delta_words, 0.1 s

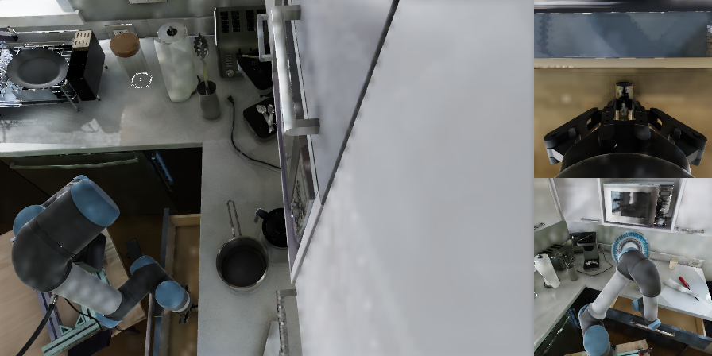R -291 1370 168, 0 100 0, -6 0 100, 31. Camera 1238, 0 89 46, 100 0 0

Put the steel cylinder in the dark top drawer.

R left 1 down 4 away 2 tipaway 0 close 30
